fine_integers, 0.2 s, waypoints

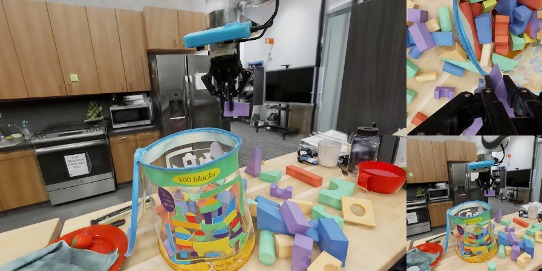R 493 221 373, -1 -1 -100, 86 50 -1, 18. Camera 113 556 437, 80 -53 -27, -57 -82 -7
49275,22095,37277,-15636,-27242,215,1842

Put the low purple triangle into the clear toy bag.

49632,23278,36979,-15014,-27582,76,4
